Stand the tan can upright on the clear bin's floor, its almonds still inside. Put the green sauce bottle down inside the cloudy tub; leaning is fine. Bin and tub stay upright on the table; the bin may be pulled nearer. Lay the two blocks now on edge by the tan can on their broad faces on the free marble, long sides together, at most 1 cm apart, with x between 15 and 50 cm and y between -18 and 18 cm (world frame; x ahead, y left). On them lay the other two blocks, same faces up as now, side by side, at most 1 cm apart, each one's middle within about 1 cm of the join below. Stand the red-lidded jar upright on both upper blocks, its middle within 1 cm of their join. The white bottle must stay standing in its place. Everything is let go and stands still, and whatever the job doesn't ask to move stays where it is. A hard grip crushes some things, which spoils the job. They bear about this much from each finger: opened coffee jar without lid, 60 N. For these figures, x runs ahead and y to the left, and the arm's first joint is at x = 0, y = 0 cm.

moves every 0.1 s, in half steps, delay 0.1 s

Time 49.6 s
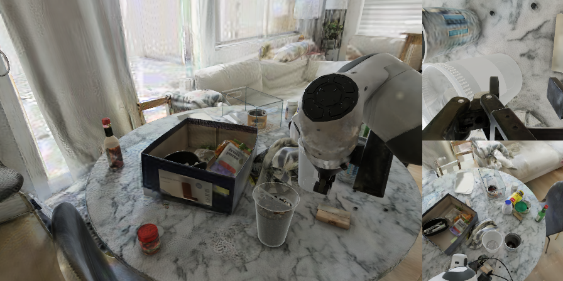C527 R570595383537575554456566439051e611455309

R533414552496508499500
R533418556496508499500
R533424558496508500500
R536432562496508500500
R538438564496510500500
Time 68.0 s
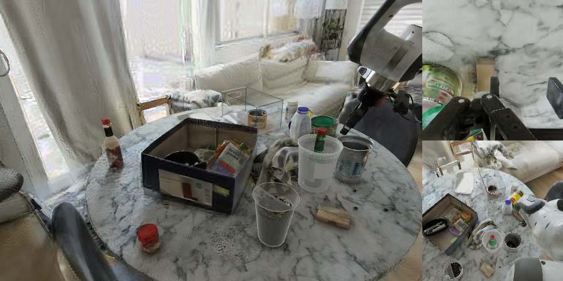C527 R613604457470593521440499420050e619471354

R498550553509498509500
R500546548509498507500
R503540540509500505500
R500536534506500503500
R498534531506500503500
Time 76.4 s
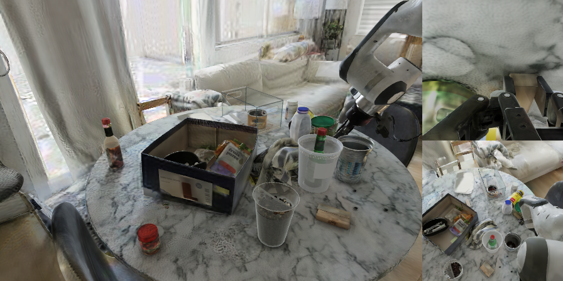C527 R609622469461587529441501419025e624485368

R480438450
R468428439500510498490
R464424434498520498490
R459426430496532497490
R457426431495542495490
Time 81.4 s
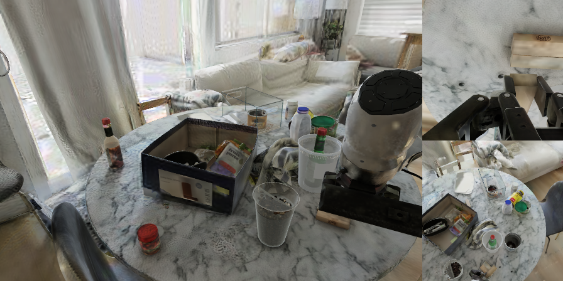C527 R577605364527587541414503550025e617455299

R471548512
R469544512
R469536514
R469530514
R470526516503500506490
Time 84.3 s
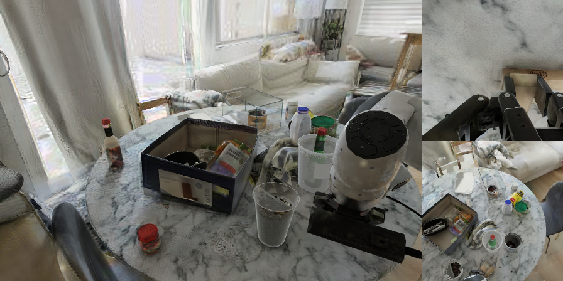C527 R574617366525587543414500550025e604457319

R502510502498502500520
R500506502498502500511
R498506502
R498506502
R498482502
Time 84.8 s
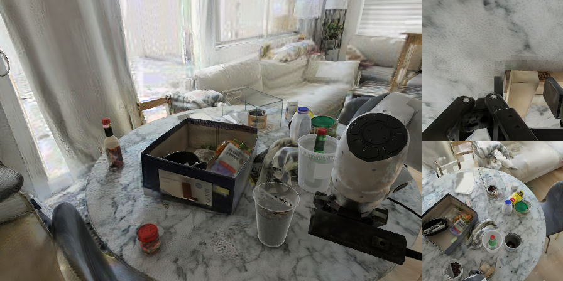C527 R574618366525587542414500551044e604457318

R500458502
R489432511498500498521
R476408521500498500521
R465402530500496502518
R458406535502494502509
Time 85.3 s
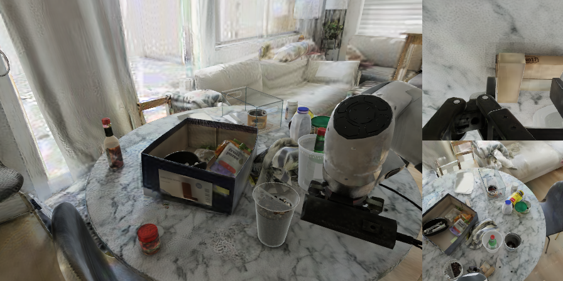C527 R571612368527588540415501553060e607456314

R457416542500494502500
R453426548
R452436552496496500500
R450442554494496501500
R449448557490496501500
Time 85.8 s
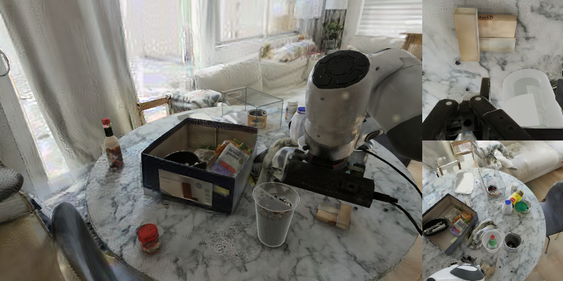C527 R563598378524588541415499552065e612455306

R449452557490498503500
R447460559488496503500
R445466561486492504500
R445470563484490504500
R448472567485488506500
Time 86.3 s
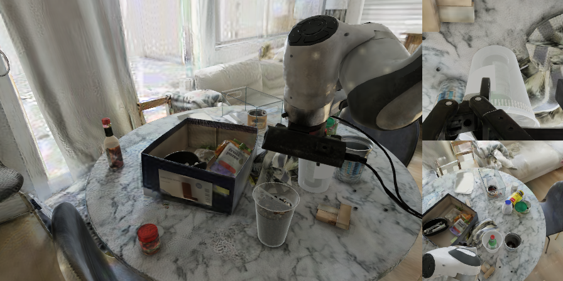C527 R554589391521590539414498551065e611455309

R448474571483486506500
R448476573481484508500
R449478575481482510500
R447480577481480510500
R447484581481478512500
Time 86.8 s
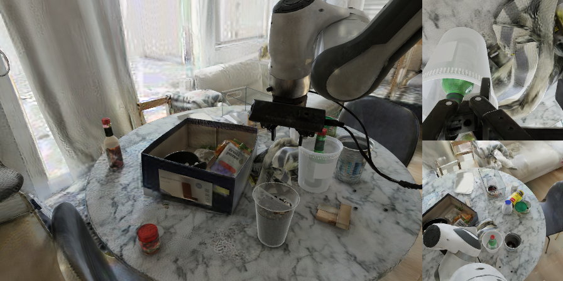C527 R546583406514594532410498544065e608456317

R448486583481478512500
R448488587481476512500
R448490589483476512500
R450494589485476510500
R452496588487476510500
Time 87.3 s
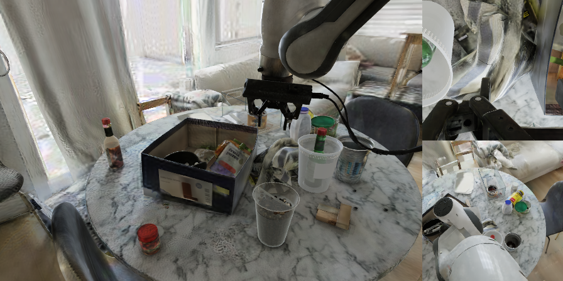C527 R540580422505597524406496533065e604460327

R454498588487474508500
R456500588489474507500
R457502590489474507500
R456504588491474507500
R454508588491474507500
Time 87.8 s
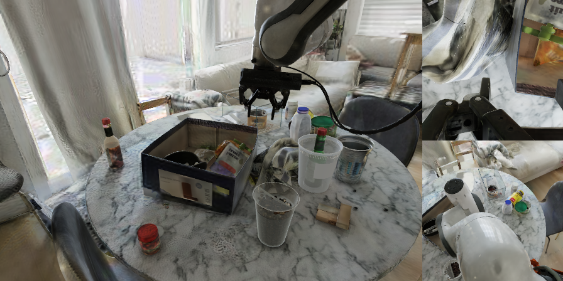C527 R535580440498598520402494521065e599466339

R454512586493474507500
R452518586493476507500
R450522585493476507500
R450526585493476507500
R448530583493474509500
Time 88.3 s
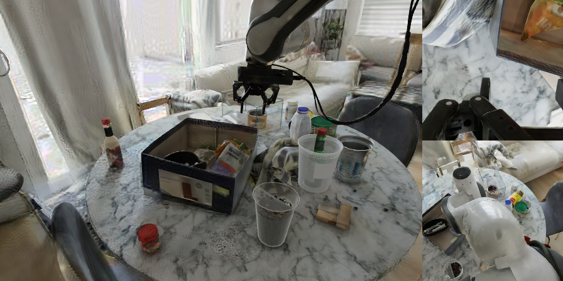C527 R531584456495598518401493508065e596475352

R447538579491474509500
R445542577491476509500
R442550572491476509500
R438554568491476509500
R433560559491478509500
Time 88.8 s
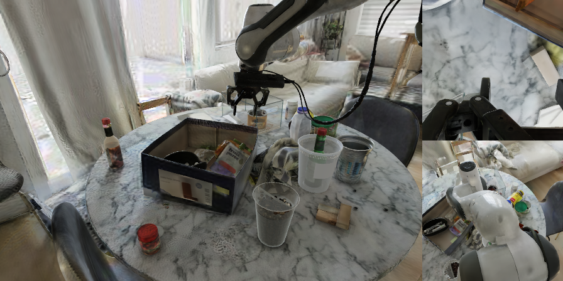C527 R526593470491599514400492496065e592489364

R430564553491478509500
R427568543491480509500
R428564535491482509500
R437546526493484509500
R439538515495486509500
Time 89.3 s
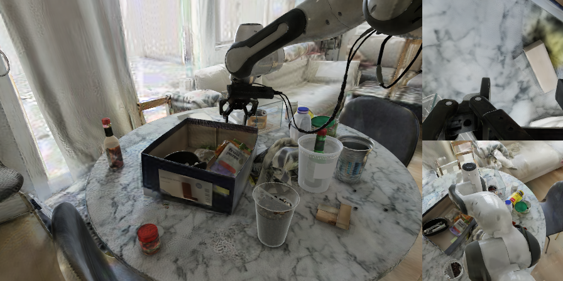C527 R519606478489599509401490488065e588507373

R443530509495488509500
R446526503495488507500
R450522500495488507500
R453514498497490506500
R457510497497492506500
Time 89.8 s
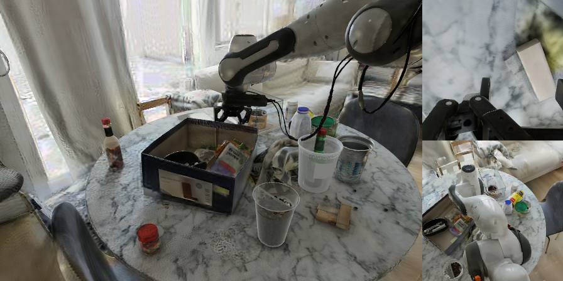C527 R514613480488599507402489485065e585518376

R461508495497492506500
R465508492497492506500
R465508492497492506500
R465508490497492506500
R467504490497492506500
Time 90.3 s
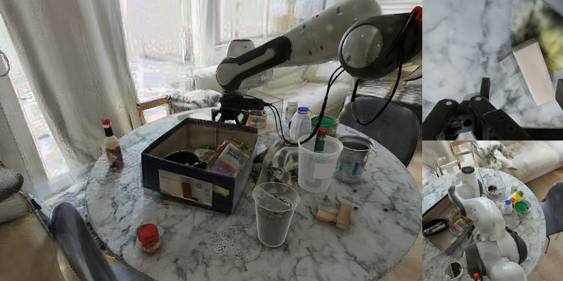C527 R513616480488599507402489485065e583524376

R469500490499494504500
R470494488499494504500
R472492487497494504500
R476490489497494504500
R476490489497494504500
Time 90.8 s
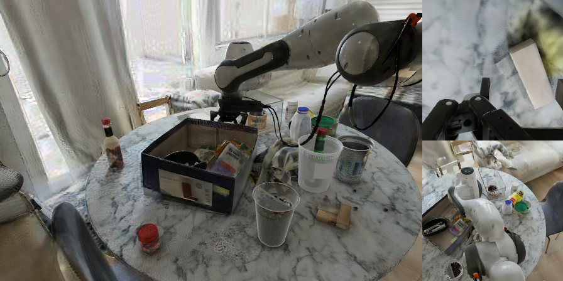C527 R511617480487599506402488484065e582526376

R481492490499494504500
R487496494
R496500497
hold
R504500501
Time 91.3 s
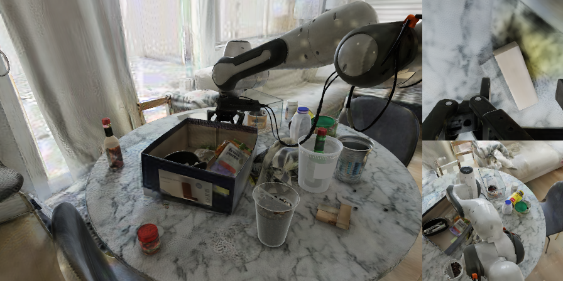C527 R508616479485599505403486482065e582527376

R504500501
hold
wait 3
R498510500
R496518500
R496518500
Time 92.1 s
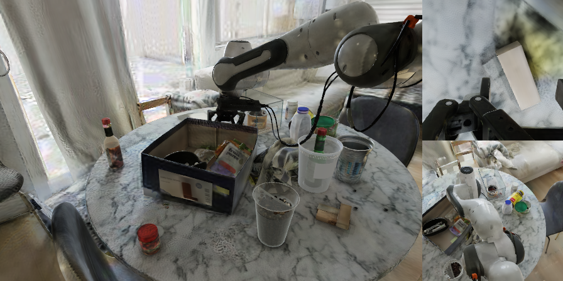C527 R508617479485599505403486481065e581527376

R496520502
R495520505
R495520507
R493520509
R493522509
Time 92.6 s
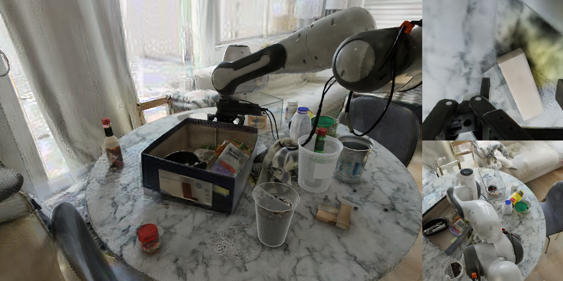C527 R508620478486599504403487481065e581530376

R493518509
R495512507
R497506506
R499502504
R499500504
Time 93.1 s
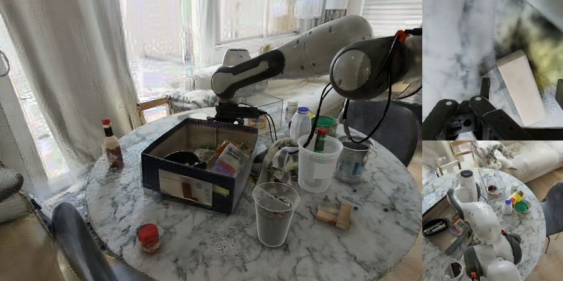C527 R507622479485599505403486481065e580533375

hold
hold
hold
hold
hold
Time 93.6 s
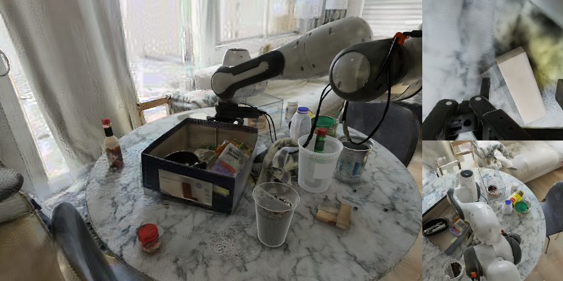C527 R507622479485599505403486482065e580534375

hold
hold
hold
R500498500500500500460
R500498500500500500460
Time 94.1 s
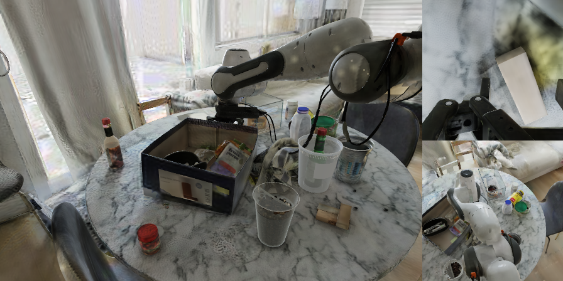C527 R507623479485599505403486482062e580534375

R500498500500500500460
R500500498500500500460
R500500498500500500460
R502502498500500500467
R502502498500500500474
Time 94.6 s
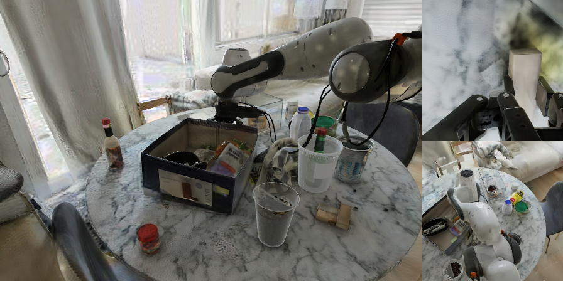C527 R507622480485599505403486482026e580534375

R502502498500500500475
R502480498500500500475
R502460498
R510426499500502500490
R518394498500506500490
R540376495498510498490
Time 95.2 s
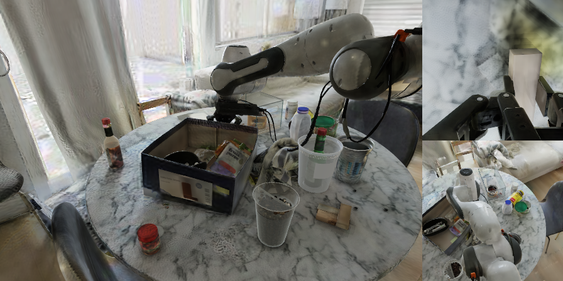C527 R507618480484599506403486481026e581530375

R559368489498514498490
R573380475496516497490
R580396460494518497490
R578412444496518497490
R575424434498518496490
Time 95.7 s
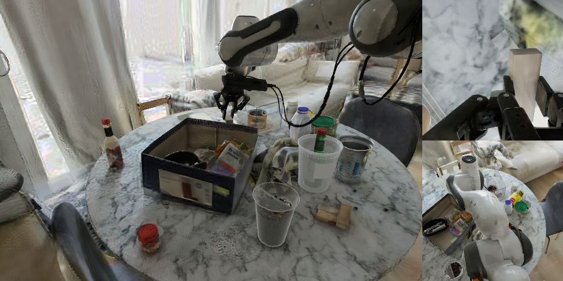C527 R516595480484599507402485488026e587509373

R567436421498518496490
R563442410500520498490
R556448398500520498490
R551454391500520498490
R544460386502520498490
